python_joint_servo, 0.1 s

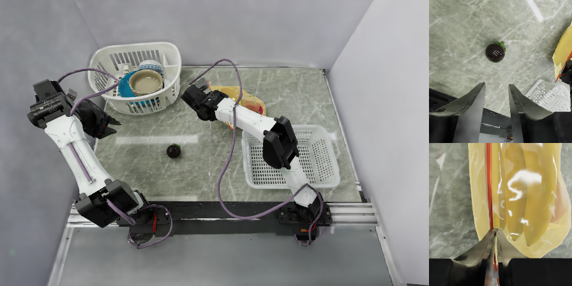R joints 51 132 121 -55 43 12, 400 12 128, 72 -20 -67, 27 -80 54, 3. L joints 35 73 89 -82 24 -23, 230 367 278, 53 -12 -84, 65 -58 50, 28. Camera -173 44 923, 47 -1 -88, 0 -100 1
right.servo_j([0.888, 2.304, 2.110, -0.966, 0.755, 0.201])
right.gripper.move(0.003)
left.servo_j([0.606, 1.274, 1.555, -1.434, 0.417, -0.393])
left.gripper.move(0.028)

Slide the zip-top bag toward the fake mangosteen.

right.servo_j([0.973, 2.256, 2.063, -0.938, 0.714, 0.177])
right.gripper.move(0.000)
